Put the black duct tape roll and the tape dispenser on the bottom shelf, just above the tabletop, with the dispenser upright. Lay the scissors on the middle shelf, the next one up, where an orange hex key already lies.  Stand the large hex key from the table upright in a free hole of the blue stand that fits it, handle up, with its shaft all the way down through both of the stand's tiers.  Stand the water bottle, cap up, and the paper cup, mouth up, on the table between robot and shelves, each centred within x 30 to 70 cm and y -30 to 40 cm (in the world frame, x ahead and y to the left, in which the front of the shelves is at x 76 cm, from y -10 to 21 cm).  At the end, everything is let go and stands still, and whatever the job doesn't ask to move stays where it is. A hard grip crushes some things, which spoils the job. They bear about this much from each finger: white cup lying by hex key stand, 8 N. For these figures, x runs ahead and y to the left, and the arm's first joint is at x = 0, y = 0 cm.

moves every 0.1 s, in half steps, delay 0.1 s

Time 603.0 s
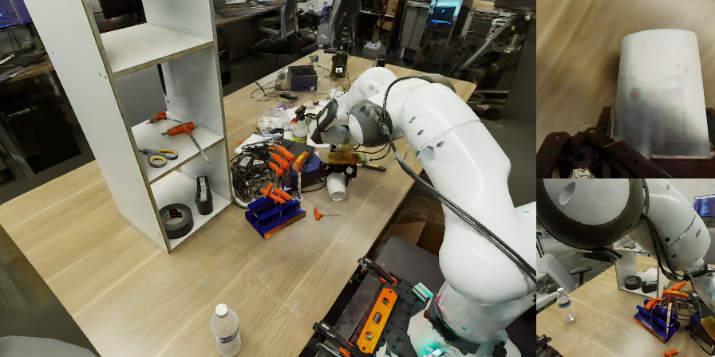C541 R571712481499598480400500504076e572580395

hold
hold
hold
hold
hold
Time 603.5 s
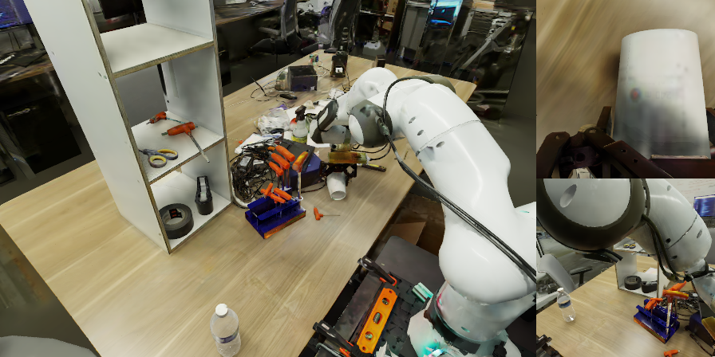C541 R571712482499598481400500504076e573580395

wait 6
R500502502
R500506502
R500506502
R500506502
R500506502
R500504502
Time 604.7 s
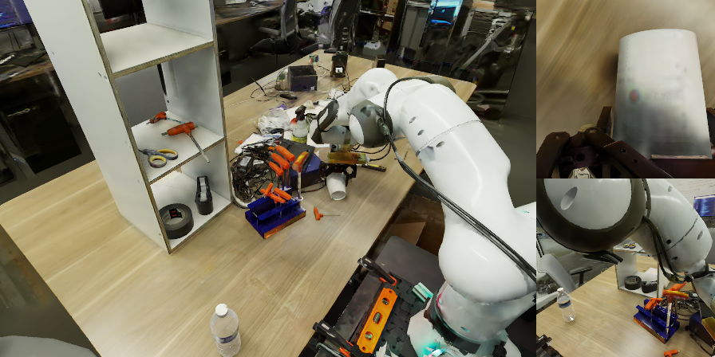C541 R571712482499598481400499504076e573580395

R500504502
hold
hold
hold
hold
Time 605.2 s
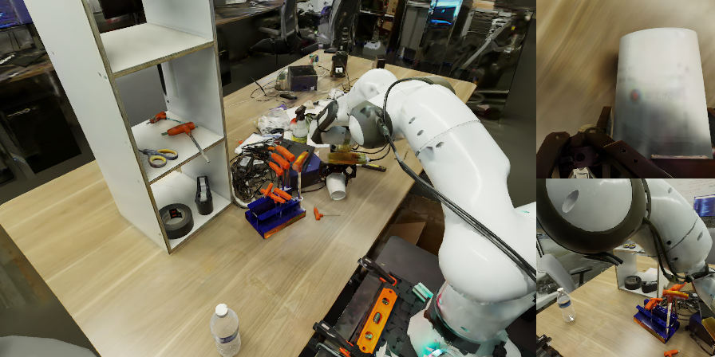C541 R571713483499598481400499504076e573580395

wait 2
R502486500504500499500
R502472502510500499500
R502460502522500499500
R501450494532500498500
R498442484538500499500
R493438475542498499500
R494436469544496498500
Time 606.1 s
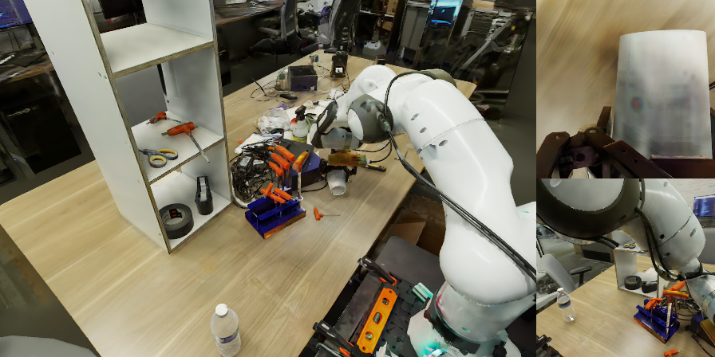C541 R572711488500600499400500505076e571576393

R496436466544496498500
R498438466544496498500
R502438466544496498500
R504438467544494498500
R506440469542494497500
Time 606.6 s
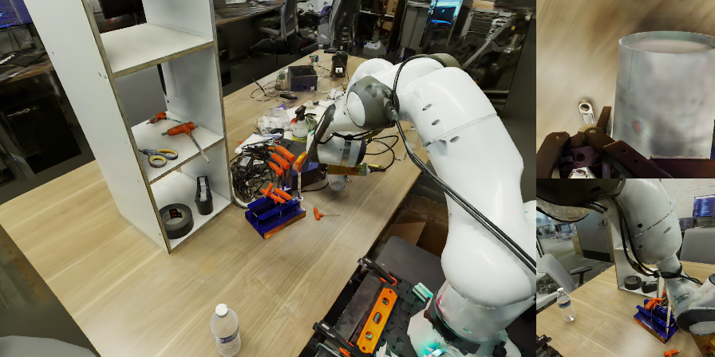C541 R570704490501595531400499506076e569566389

R510450468528494496500
R514460470514496496500
R513468472504496498500
R509470475
R505472475500494498500
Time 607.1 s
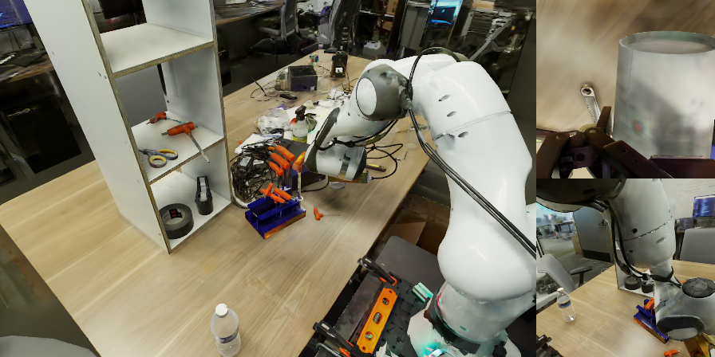C541 R570701489502589545400499506076e573563389

R507476475500494498500
R505480475
R505488479
R504496485
R503502492
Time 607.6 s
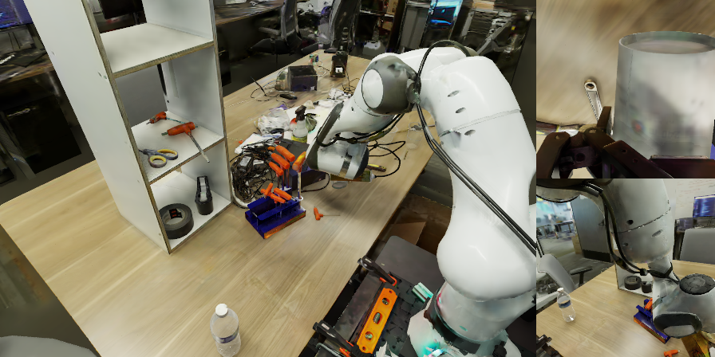C541 R571697487501589546400499503076e574560388

R502506498
R500506502
R501504506
R499504506
R499504506
R497488480496512497500
R498474454491522495500
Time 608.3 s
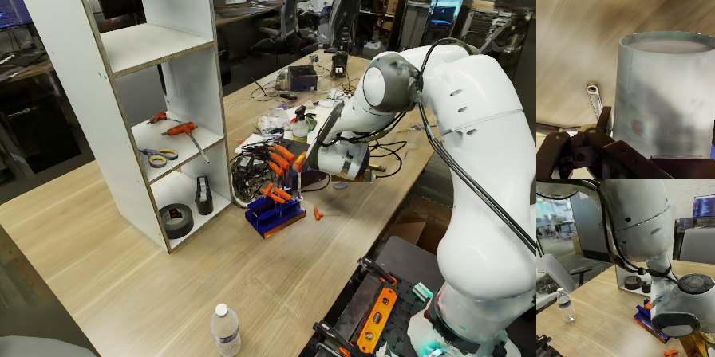C541 R571697485501589545400500504076e573558387

R493468444489524495500
R482460424489530495500
R482460409490534497500
R491464414492532497500
R492472408497534494500
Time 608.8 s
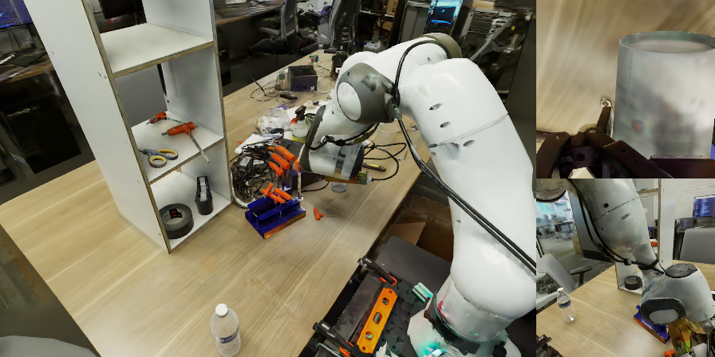C541 R570693476511591540402504519076e558555377

R494480404501536494500
R495486416503534494500
R493492414507532493500
R493498416513534490500
R497500430513530490500
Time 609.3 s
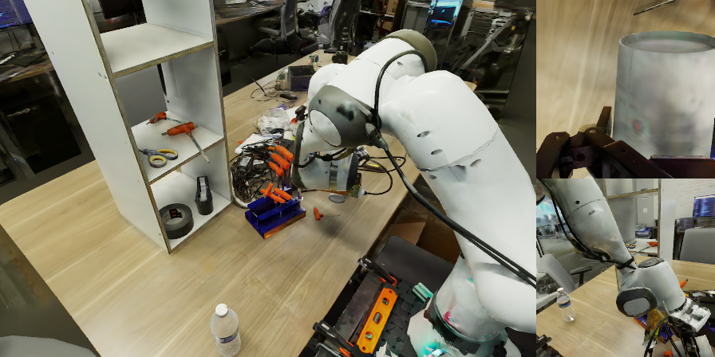C541 R568692459522590538407507537076e542554362

R495500430521530487500
R493500428525530487500
R495498442525526487500
R490498441530526484500
R488496439536528483500
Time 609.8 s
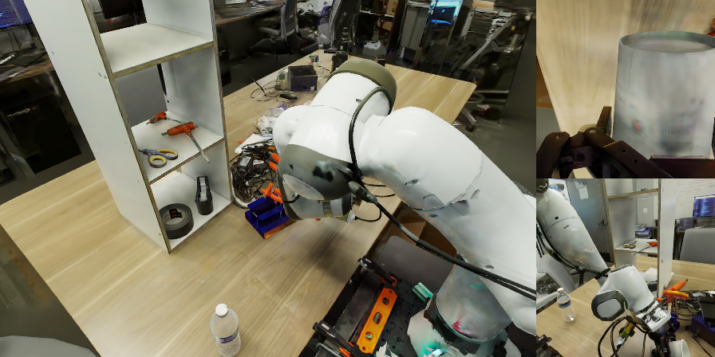C541 R568694442534585541416509553076e527563342

R489492463530522486500
R485486464536522481500
R484484466538524479500
R484480484532520482500
R476474487535518477500
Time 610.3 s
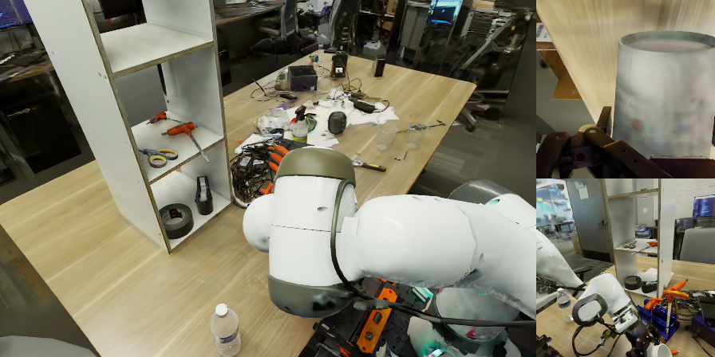C541 R567698428549575545426508567076e517582312

R475474491535518475500
R473472495531516478500e533598393
R466474500531514478500e534584415
R464476501530514480500
R462476503528514482500
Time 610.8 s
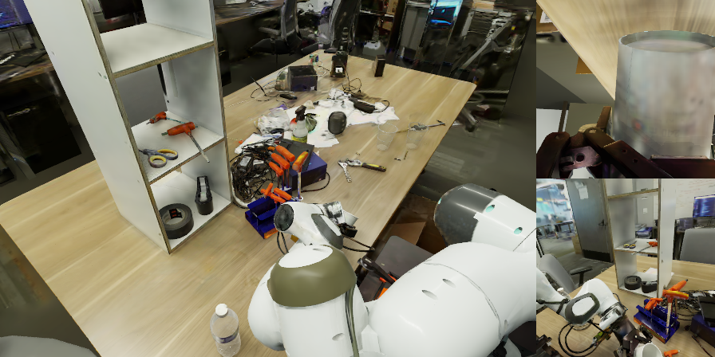C541 R566697421563560549435508575076e521601289

R461476507524510485500e517538472
R461476507528510480500e516538480
R462478505529510476500
R460480505529510478500
R459478511537508471500e513554494
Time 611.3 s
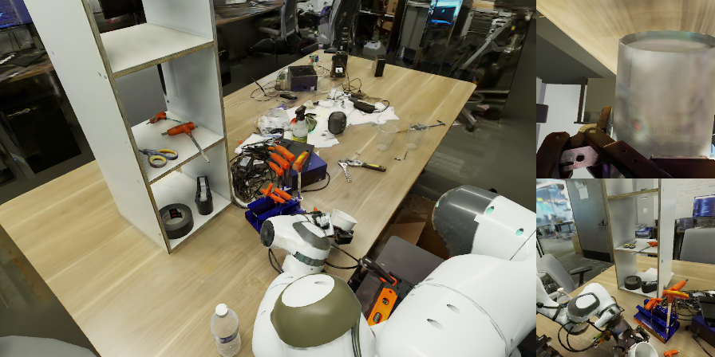C541 R565698418574547548442507581076e524608284

R462476515542506464500e513564504
R462478519535504473500
R464484519526500485500
R468482520517498492500
R472480518514498496500
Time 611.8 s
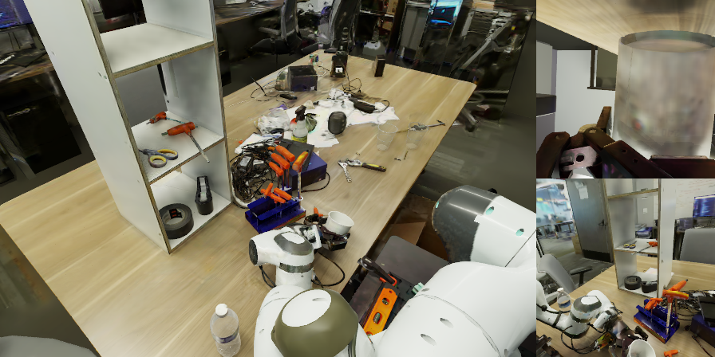C541 R564698418582529550447504584076e525615284

R472480514512498497500
R471480512512500498500
R473482511510500499500
R479486509506500499500
R491492507
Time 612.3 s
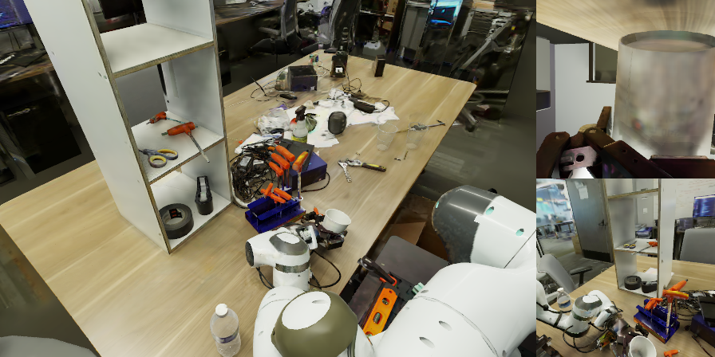C541 R561696419582525552446501584076e526616284

R499496504
hold
hold
hold
hold
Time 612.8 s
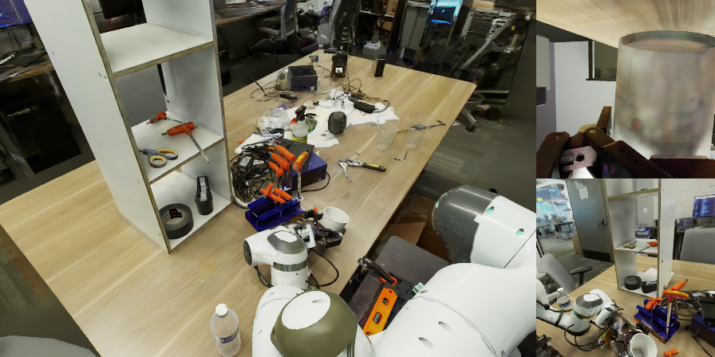C541 R560695420582524552446500584076e525617285

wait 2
R499514496
R499524496
R497528494e485482522
R497530494e479474529
R493528489
R488526483497502504500
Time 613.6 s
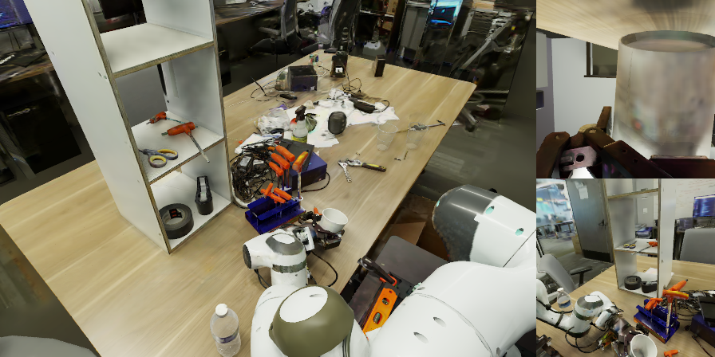C541 R560697420582522553445500584076e525616286

R481522476495502509500e477440525
R478520473493502511500e475428525
R480522468490504515500
R480522470486504520500
R482522472486502520500
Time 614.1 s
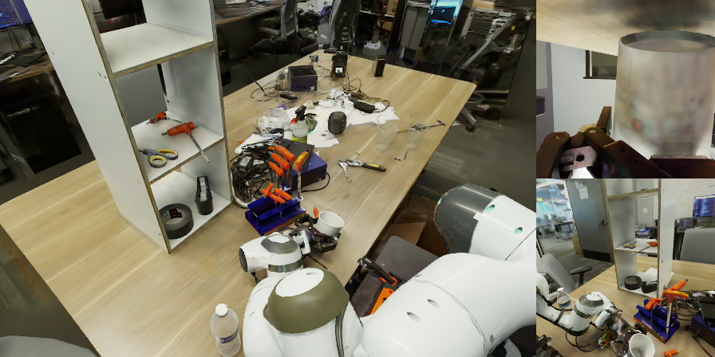C541 R556699419581524553445500584076e522612290

R485522474488502520500e483428524
R487524475488500518500e485430524
R489526473488500518500
R495524474488500516500
R499518476490500513500
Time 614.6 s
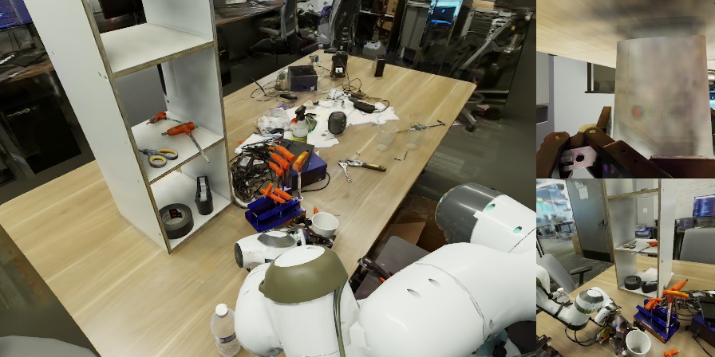C541 R553701418580532551446499584076e520604293

R505512477493500509500
R507512479493500507500
R508512481495500507500
R508512481495500507500
R506508483495500505500
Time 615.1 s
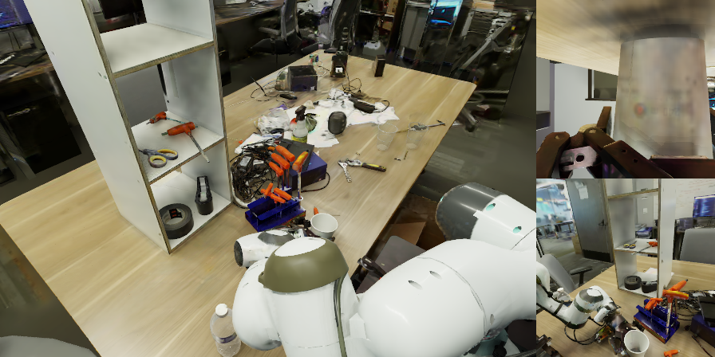C541 R552702417579535551446500584076e519602294

R504504487
R501500494
hold
hold
hold
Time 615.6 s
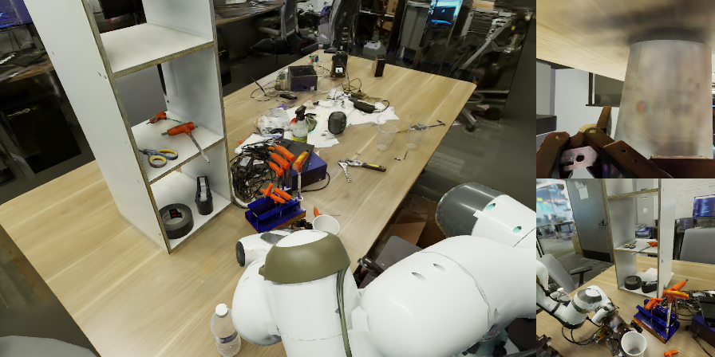C541 R553703414578538550446500584076e519599294

R501502504
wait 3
R499500504502500498505
R499500504502500500505
hold
hold
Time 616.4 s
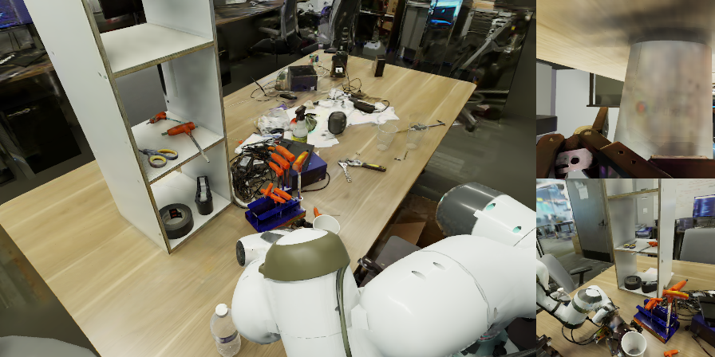C541 R553703414578538549446501584081e519598294

hold
hold
hold
hold
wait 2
R487498492
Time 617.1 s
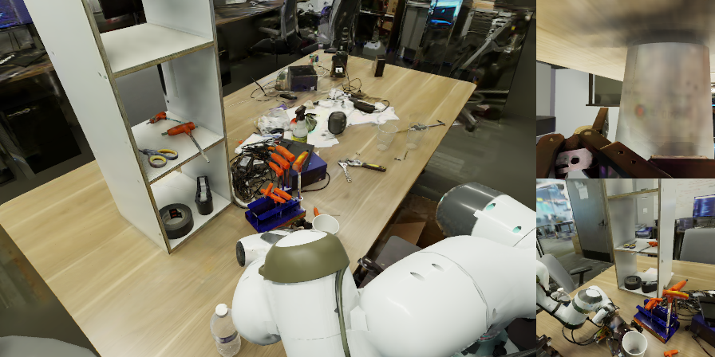C541 R553703415578538550446500584081e519599294

R474498483498500502500
R462496475497500504500
R459492465
R452482454
R445474447e508454481
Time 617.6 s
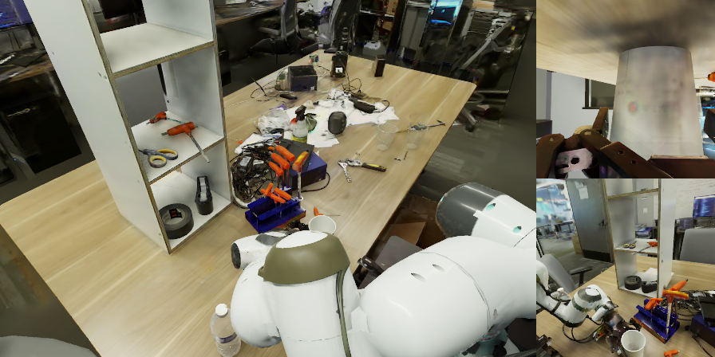C541 R548704414577539551445500583081e519598294

R441454447496504502500e509438477
R443436451495504505500
R449402460495504505500
R451378466493504505500
R474404469492504503500
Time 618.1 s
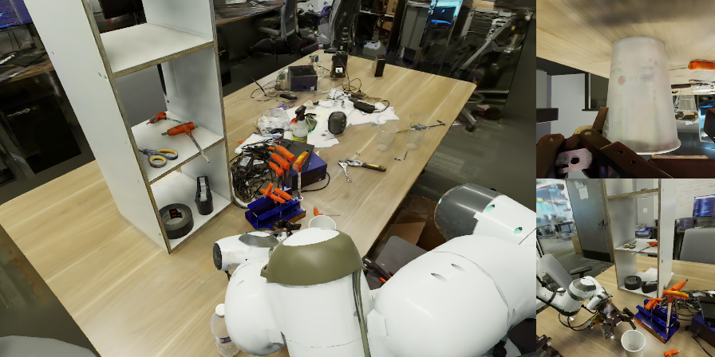C541 R536696409576540552445497583081e520592290

R494438469490504501500
R510472470490504499500
R517486476491502495500
R517490478493500495500
R514490480493500495500
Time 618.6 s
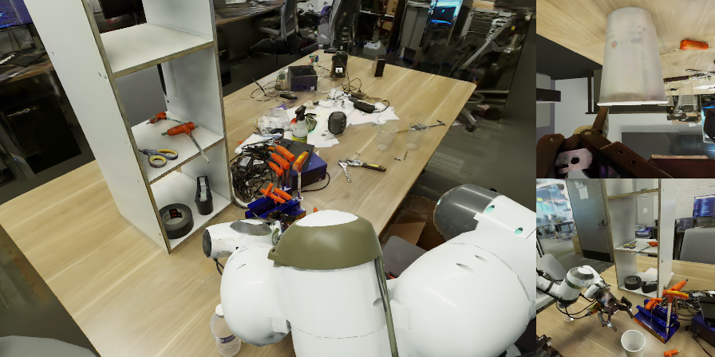C541 R532687408575543550446497584081e522584289

R510492481494500497500
R504494481
R500498488
R499500492
hold
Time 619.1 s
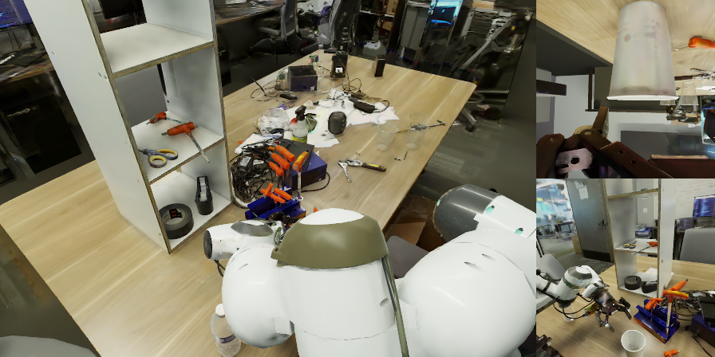C541 R534686405576542549446500584081e523582288

hold
R501502504
R501502504
R501502504
R499502504
